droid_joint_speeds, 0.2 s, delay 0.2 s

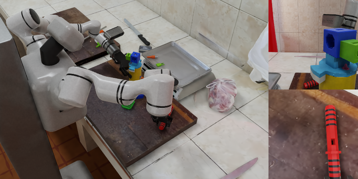R joints 45 49 -144 -107 -98 -55 203, 328 -264 76, 18 9 -98, 51 -86 1, 34. L joints -34 -92 113 60 47 66 -82, 367 0 167, 10 -96 -26, -100 -10 0, 58. Camera -221 -833 1010, 42 60 -68, 82 -58 0

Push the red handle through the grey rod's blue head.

[0.15, 0.19, -0.02, 0.25, 0.02, -0.06, -0.04, 0.46, 0.00, 0.00, 0.00, 0.00, 0.00, 0.00, 0.00, 0.29]
